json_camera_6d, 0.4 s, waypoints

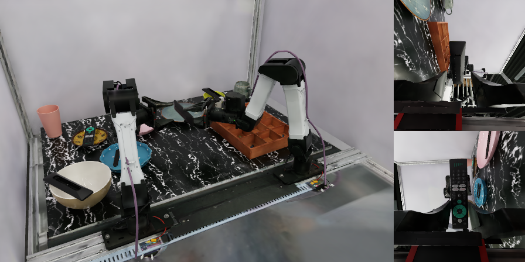R -34 -64 1197, -94 -15 30, 2 87 50, 44. L -111 -75 1206, 76 -32 56, 0 -87 -50, 64. Camera 705, 0 -86 -51
{"right": {"position": [-0.034, -0.064, 1.197], "rotation": [0.333, -0.475, 0.815, 0.017, 0.867, 0.498], "gripper": 0.044}, "left": {"position": [-0.111, -0.075, 1.206], "rotation": [-0.647, -0.376, 0.664, -0.005, -0.868, -0.496], "gripper": 0.064}}

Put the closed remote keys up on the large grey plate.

{"right": {"position": [-0.034, -0.073, 1.215], "rotation": [0.312, -0.537, 0.784, 0.078, 0.837, 0.542], "gripper": 0.029}, "left": {"position": [-0.147, -0.047, 1.157], "rotation": [-0.688, -0.378, 0.619, 0.165, -0.913, -0.374], "gripper": 0.060}}
